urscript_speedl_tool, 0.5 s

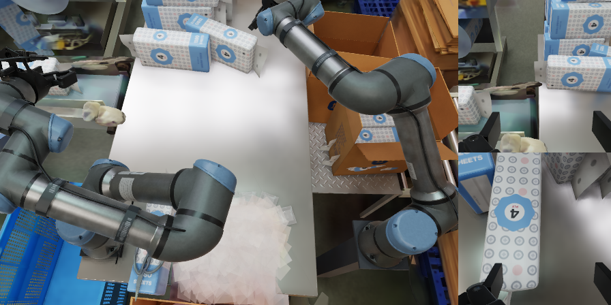R 96 878 1026, -42 87 26, 44 -6 90, 88. L -483 667 591, 4 52 85, 100 1 -5, 88. Camera 1415, -1 90 44, 100 1 0

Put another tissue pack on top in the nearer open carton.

speedl(in_tool([0.066, -0.058, 0.064, 0.05, 0.07, 0.06]), a=5) # right
rq_move(0) # right
speedl(in_tool([0.000, 0.000, 0.000, 0.00, 0.00, 0.00]), a=5) # left
rq_move(0) # left
